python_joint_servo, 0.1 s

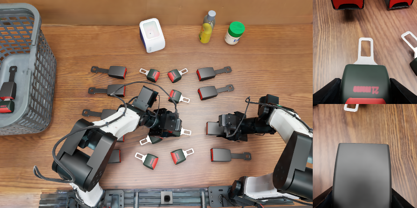R joints -20 94 45 -50 -42 -111, 239 -218 46, 13 66 -74, 99 -10 9, 49. L joints -30 107 53 -14 46 63, 245 -40 48, -15 -76 -64, -97 23 -5, 49. Camera 35 46 888, 35 -3 -94, -4 -100 1
right.servo_j([-0.355, 1.649, 0.777, -0.868, -0.733, -1.941])
right.gripper.move(0.049)
left.servo_j([-0.525, 1.861, 0.921, -0.246, 0.806, 1.108])
left.gripper.move(0.049)

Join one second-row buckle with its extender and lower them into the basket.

right.servo_j([-0.287, 1.401, 0.843, -1.023, -0.796, -1.867])
right.gripper.move(0.030)
left.servo_j([-0.532, 1.607, 0.900, -0.388, 0.747, 1.073])
left.gripper.move(0.030)
